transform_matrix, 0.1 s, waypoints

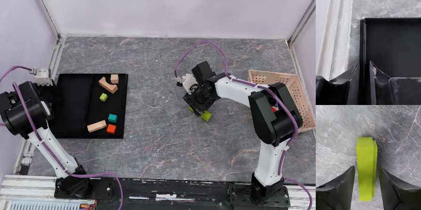R 332 -111 22, 22 26 -94, 78 -63 1, 36. L 415 502 26, 92 3 -39, 3 -100 1, 13. Camera -184 24 955, 50 3 -87, 4 -100 -1
right matrix: 0.585 0.780 0.221 0.332 0.737 -0.625 0.257 -0.111 0.339 0.012 -0.941 0.022; gripper: 0.036
left matrix: 0.387 0.032 0.921 0.415 0.019 -0.999 0.026 0.502 0.922 0.008 -0.388 0.026; gripper: 0.013

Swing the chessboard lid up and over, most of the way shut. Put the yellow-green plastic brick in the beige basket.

right matrix: 0.592 0.776 0.216 0.332 0.733 -0.630 0.257 -0.111 0.336 0.006 -0.942 0.022; gripper: 0.029
left matrix: 0.389 0.024 0.921 0.415 0.011 -1.000 0.021 0.502 0.921 0.002 -0.390 0.026; gripper: 0.000
